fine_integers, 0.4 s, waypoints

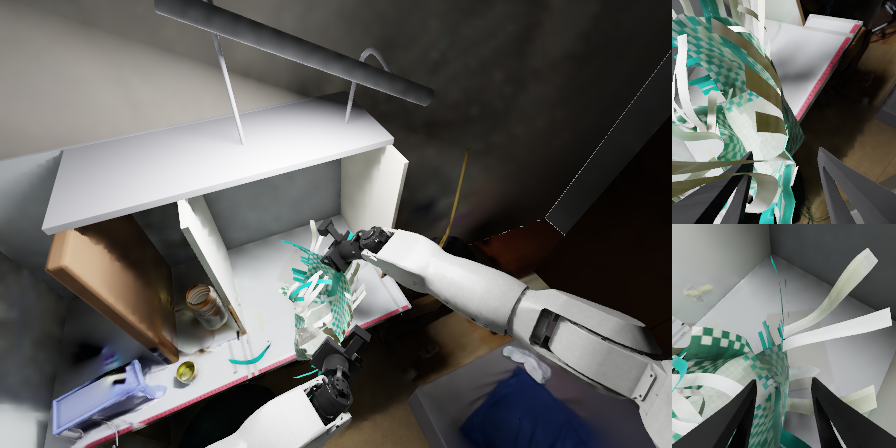R 685 78 230, 37 60 -71, 85 -52 1, 47. L 437 51 175, 72 -9 -68, -47 -80 -38, 56. Base. Camera 155 61 958, 67 -1 -74, -2 -100 0
68459,7850,23030,-22765,-12814,-9373,4665,43709,5081,17514,-25806,9160,-11599,5622,0,0,0

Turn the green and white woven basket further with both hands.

69578,9095,21760,-22562,-13081,-9431,4710,45056,5269,15951,-26009,8717,-11601,5718,0,0,-3
